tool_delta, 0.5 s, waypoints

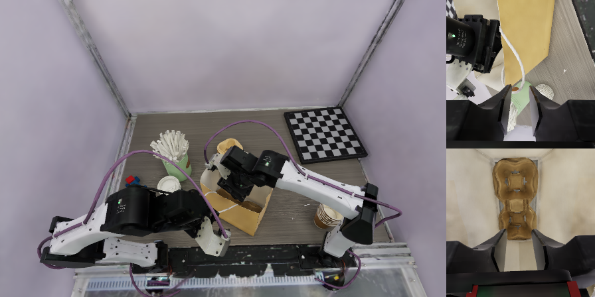R 26 737 323, -39 89 23, 48 -1 88, 37. L -70 617 220, 54 79 28, -43 54 -72, 26. Camera 940, -2 83 56, 100 3 0

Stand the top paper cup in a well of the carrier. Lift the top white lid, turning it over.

R548498401502512501499 L484505477502496473499
